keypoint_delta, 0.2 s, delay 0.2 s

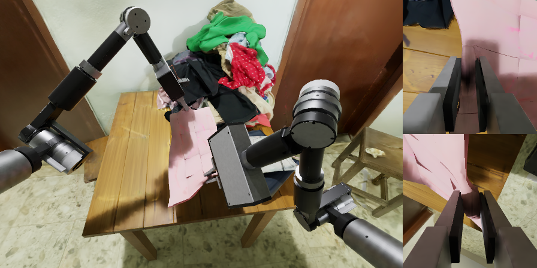R 19 428 248, -42 87 27, 27 40 -87, 10. L -56 424 528, 41 91 -2, 30 -16 -94, 9. Base. Head 0 47. Camera 672, 0 73 68, 100 0 0

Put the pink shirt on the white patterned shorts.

R618506546467489471472485495 L510502492513494524507496500 B500500500 E500499
